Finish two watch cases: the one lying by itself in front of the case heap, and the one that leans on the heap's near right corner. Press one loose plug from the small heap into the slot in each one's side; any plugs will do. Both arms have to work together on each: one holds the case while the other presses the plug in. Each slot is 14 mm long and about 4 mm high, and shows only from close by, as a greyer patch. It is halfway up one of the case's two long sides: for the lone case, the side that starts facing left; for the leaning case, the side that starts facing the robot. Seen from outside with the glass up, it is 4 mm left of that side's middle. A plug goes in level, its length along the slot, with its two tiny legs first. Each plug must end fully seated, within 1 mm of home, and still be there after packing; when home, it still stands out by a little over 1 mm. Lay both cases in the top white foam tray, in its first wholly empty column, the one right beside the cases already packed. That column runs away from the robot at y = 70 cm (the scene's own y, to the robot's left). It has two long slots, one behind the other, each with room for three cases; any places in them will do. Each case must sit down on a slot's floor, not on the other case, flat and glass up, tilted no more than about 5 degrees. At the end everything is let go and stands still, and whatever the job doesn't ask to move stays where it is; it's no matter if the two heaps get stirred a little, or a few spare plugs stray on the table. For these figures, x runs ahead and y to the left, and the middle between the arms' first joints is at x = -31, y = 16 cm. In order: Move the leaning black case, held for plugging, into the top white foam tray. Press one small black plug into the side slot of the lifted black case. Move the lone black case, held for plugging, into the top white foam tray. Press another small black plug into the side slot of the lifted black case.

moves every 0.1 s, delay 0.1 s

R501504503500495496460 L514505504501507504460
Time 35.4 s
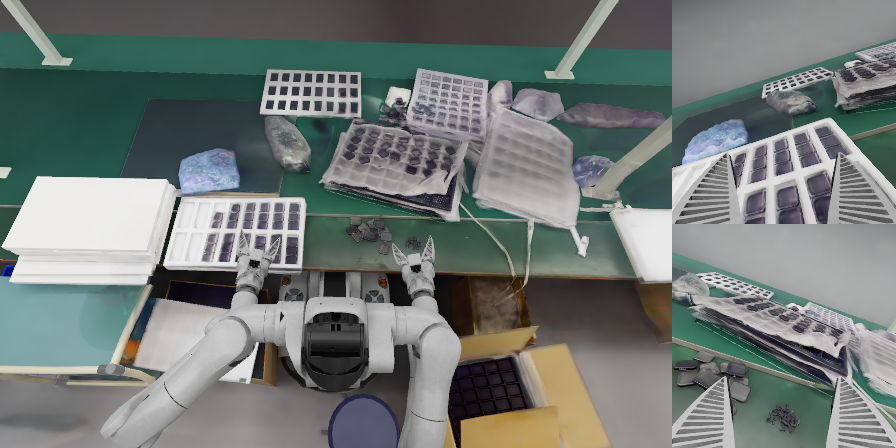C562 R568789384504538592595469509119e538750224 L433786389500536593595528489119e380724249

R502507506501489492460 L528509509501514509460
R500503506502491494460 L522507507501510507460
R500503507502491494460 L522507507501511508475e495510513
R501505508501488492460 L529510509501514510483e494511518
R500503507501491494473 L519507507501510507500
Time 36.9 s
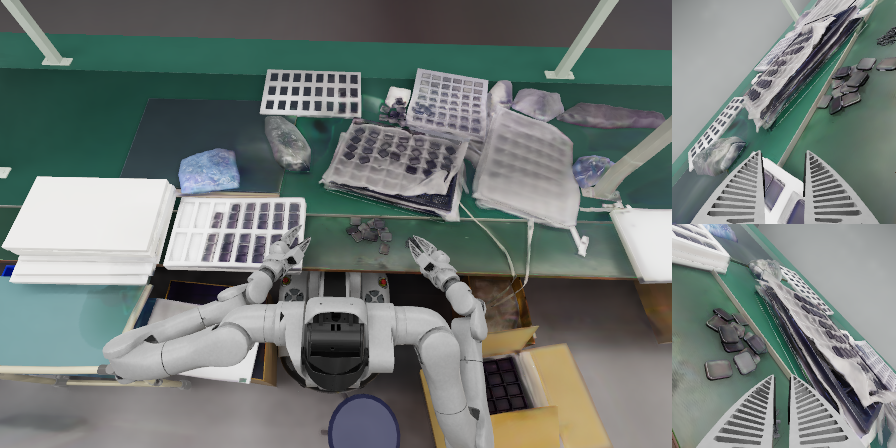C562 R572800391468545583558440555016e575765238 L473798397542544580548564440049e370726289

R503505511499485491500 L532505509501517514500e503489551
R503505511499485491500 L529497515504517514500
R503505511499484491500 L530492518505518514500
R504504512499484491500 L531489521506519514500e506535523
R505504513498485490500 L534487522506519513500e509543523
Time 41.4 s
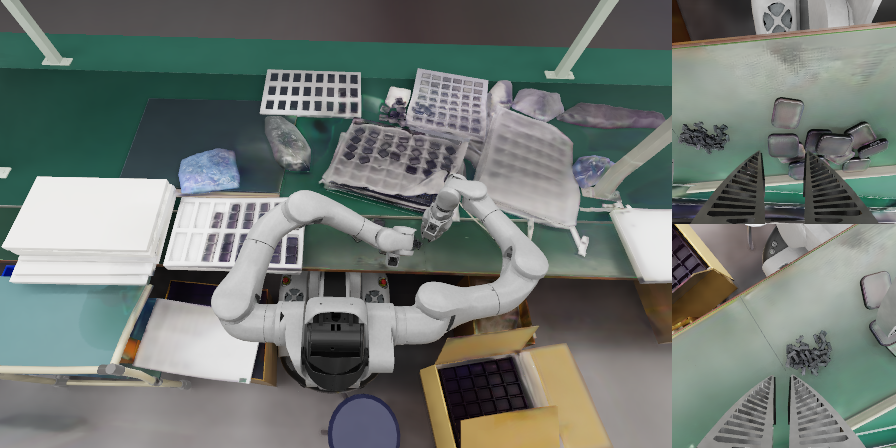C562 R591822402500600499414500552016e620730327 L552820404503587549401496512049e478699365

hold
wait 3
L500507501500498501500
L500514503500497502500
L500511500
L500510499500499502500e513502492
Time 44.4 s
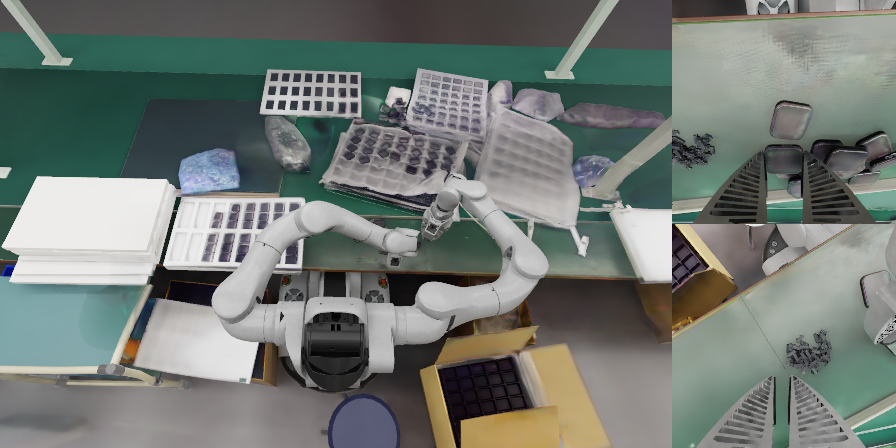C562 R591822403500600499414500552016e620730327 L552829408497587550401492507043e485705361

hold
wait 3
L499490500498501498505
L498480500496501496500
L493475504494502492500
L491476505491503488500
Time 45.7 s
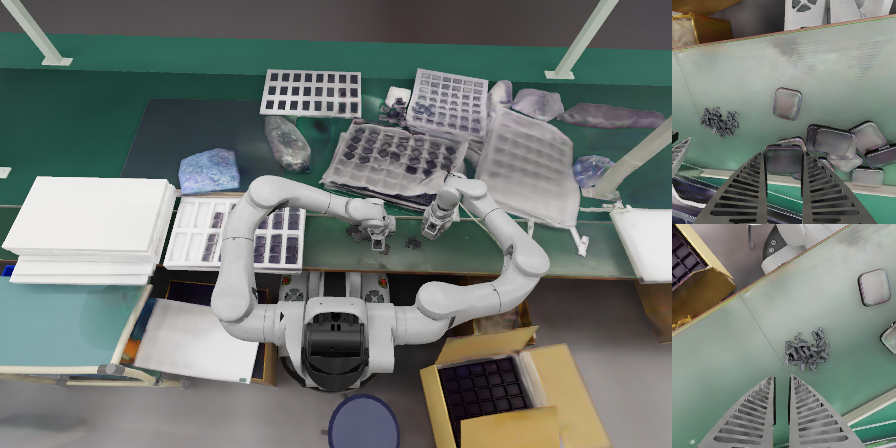C562 R591821403500600500414500552016e621728328 L549816407528592528404525514043e451694373

R500504497 L484491501491501482500
R500502498e502491500 L484492501492500482500
Re502489501 L483493500492500482500
R500491509 L483493499492500482500
L483493499493499482500
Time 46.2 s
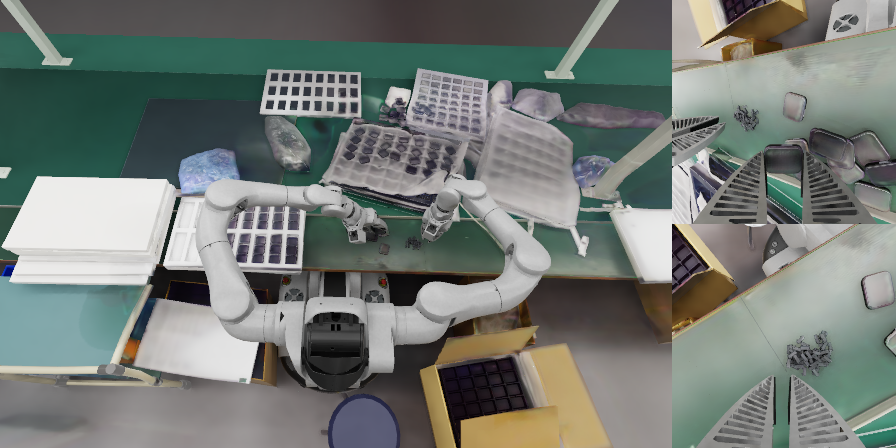C562 R591822403500600499414500552016e621726328 L544811406558581513418557511043e424698373

R494503494 L482493499494499481500
R488505490 L482493498494499481500
R484505488 L482493499493498482500
R485506487500499499500e502492497 L482492499493497482500
R486508486e502491497 L482492498494497482500e475526484
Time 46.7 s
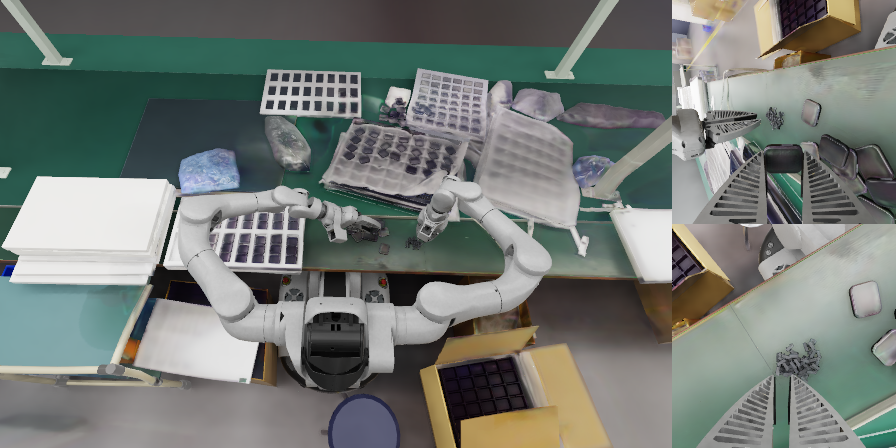C562 R586823400500600499414500551016e621726327 L538805404582558505442582502043e407708367

R483498496 L482493498494497481500e479528484
R485501494 L482494497494496481500
R487505491 L481493497494496482500
R493508492 L483492497495497483500
R498509493 L485494498496497486500
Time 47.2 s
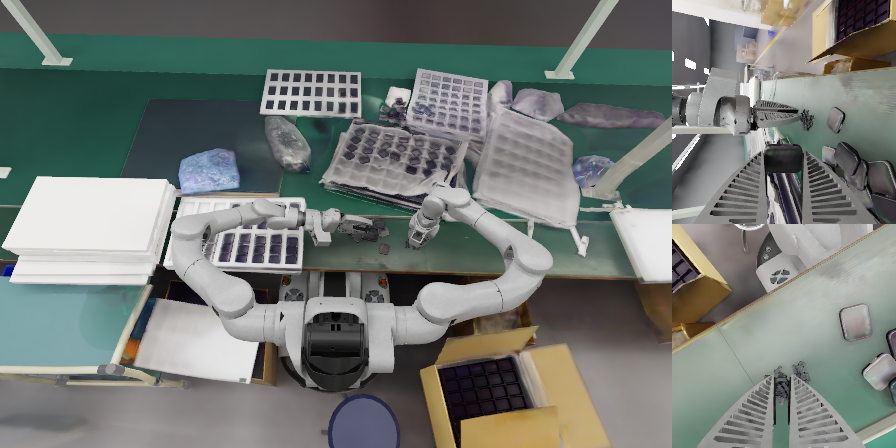C562 R579823397500600501414500551016e622724326 L531798403596527505473596491043e398719361

R500510494e500493502 L489496498496497489500
R500509493e500491502 L493499499498498494500
R500497505 L494499499499499496500
R501498503 L494496500499499495500
L494497500498499494500
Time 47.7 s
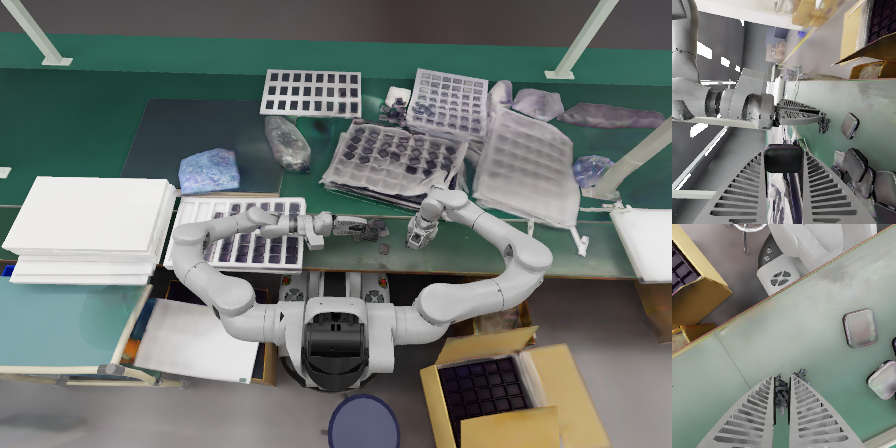C562 R578826396500600500414500551016e622723327 L527795402599513507489598485043e397725359

R501502498 L495498499499499495500
R501502498e500490502 L496498499499499496500
Re500488503 L495498499499499495500
R499493508 L495498500499499495500
L497500499
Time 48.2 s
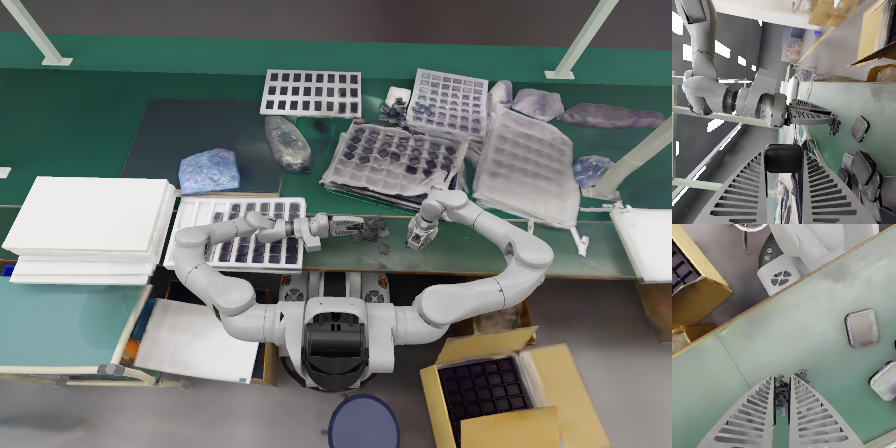C562 R578826396501600500414500551016e622720327 L524793402600503509498598483043e398728359

R500502497
R501502496
R501501498
hold
hold
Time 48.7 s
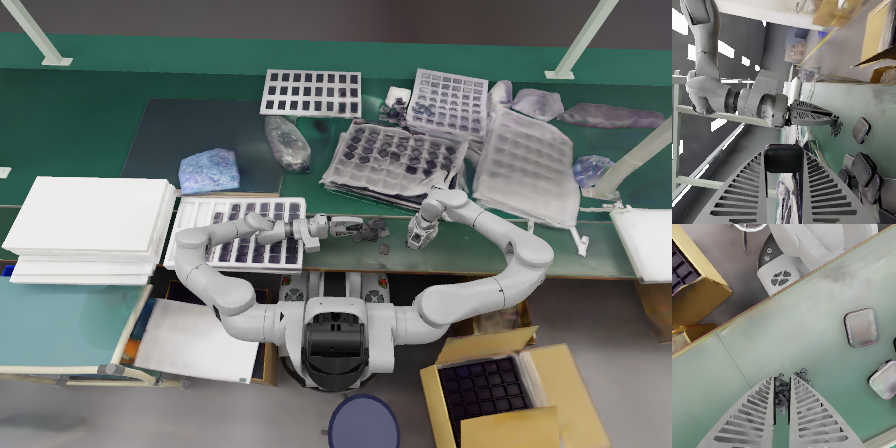C562 R578826396501600500414501551016e622720327 L524793402600502509500598482043e398729359

hold
hold
R500503499
R499505500
R500505500
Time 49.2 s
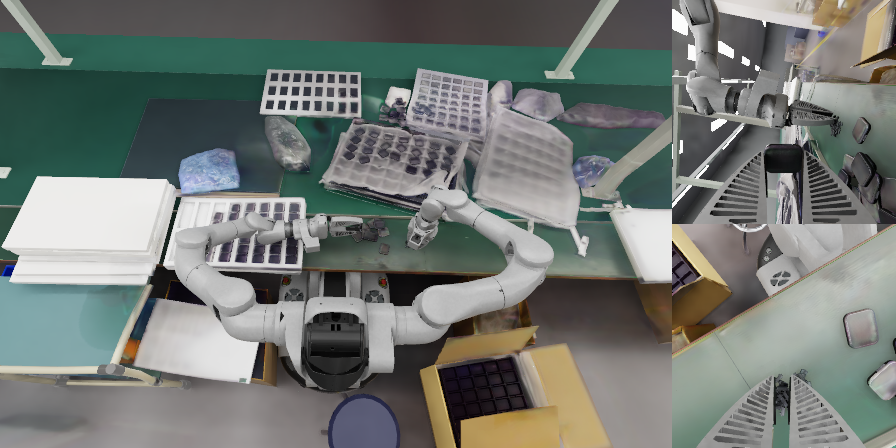C562 R578826396500600500414500551016e622720327 L524793402600502509500598482043e398729359

R501506498
R502507497e499493503
R502508496e499491504
R501498508
R500498506
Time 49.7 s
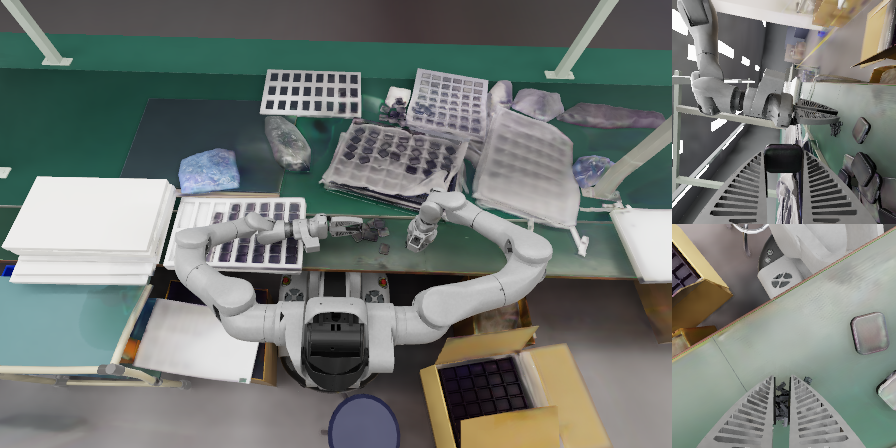C562 R578829395500600499414501551016e621718328 L524793402600502509500598482043e398729359

hold
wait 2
R501500501
R501499501
hold
hold
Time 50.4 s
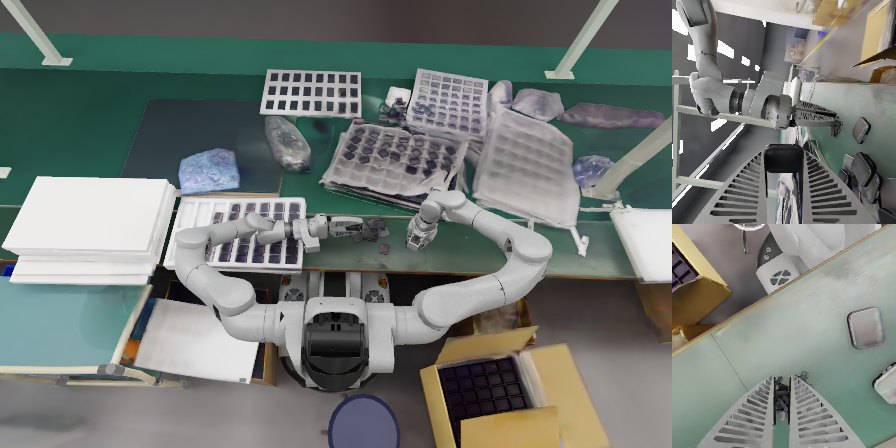C562 R578829396500600500414500551016e621717329 L524793402600502509500598482043e398729359

R500500500e499490504
R500501500e499488505
R499495508
hold
R501502497
R501503496
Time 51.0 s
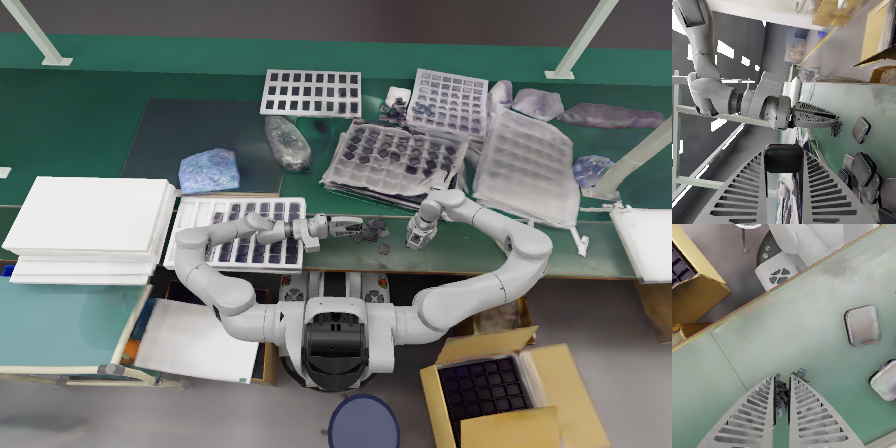C562 R578828397500600500414500551016e621715330 L524793402600502509500598482043e398729359

R500501498
hold
hold
hold
hold
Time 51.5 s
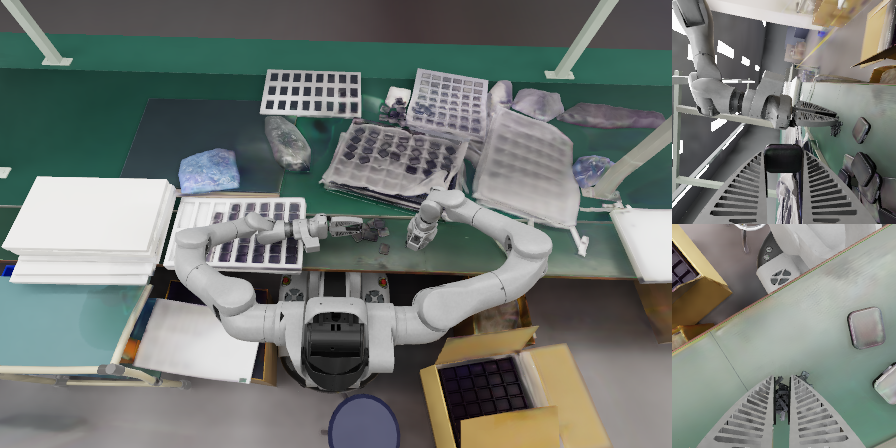C562 R578829396501600500414501551016e621714330 L524793402600502509500598482043e398729359

R500500500500500500495
R500500500500500500495
R500500500500500500495
R500500500500500500495
R500500500500500500495
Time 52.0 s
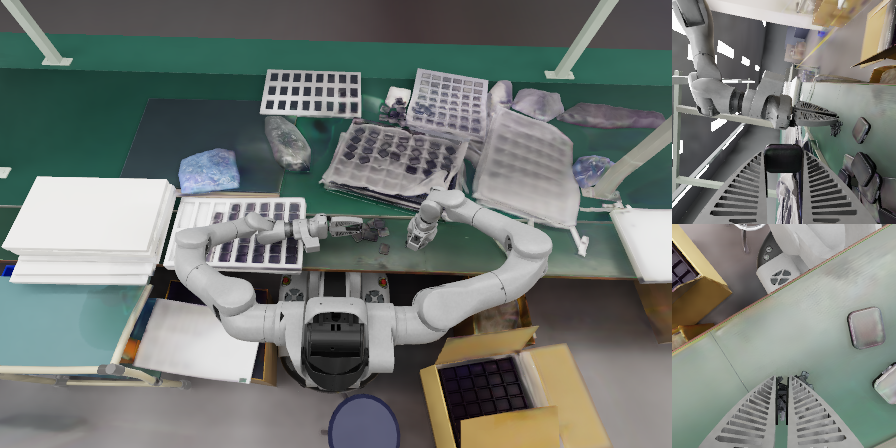C562 R578829396501600500414501551009e621714330 L524793402600502509500598482043e398729359

R500500500500500500495
R500500500500500500495
R500500500500500500495
R500500500500500500508
hold
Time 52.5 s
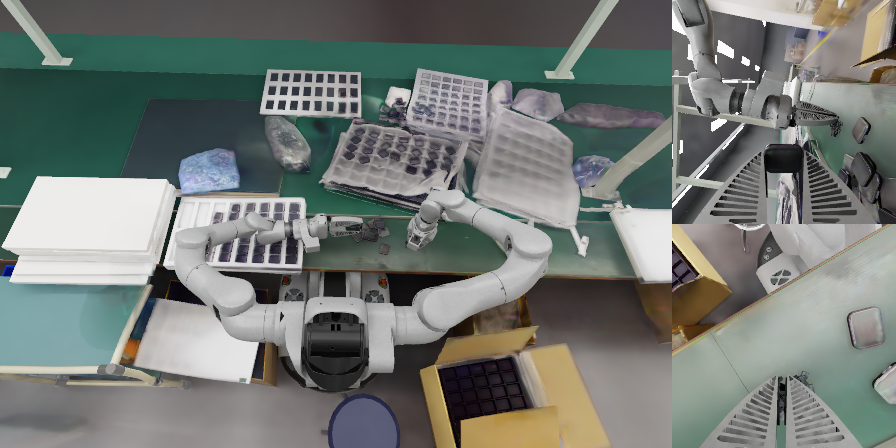C562 R578829396501600500414501551007e621714330 L524793402600502509500598482043e398729359

hold
hold
R498490500500499502505
R496480500500498503500
R492476501500495507500
